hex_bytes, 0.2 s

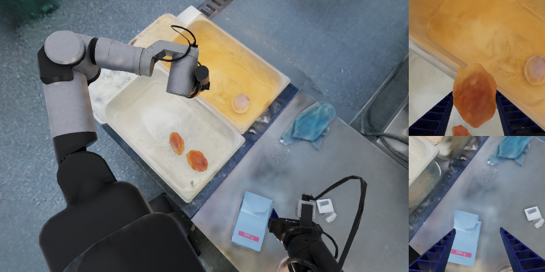R 253 714 -34, 6 84 54, 99 0 -11, 75. L -43 752 423, 6 91 41, 99 0 -15, 66. Camera 958, 0 96 28, 100 0 0

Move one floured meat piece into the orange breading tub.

800800800800800800468A7974C93D7907FD8F964B
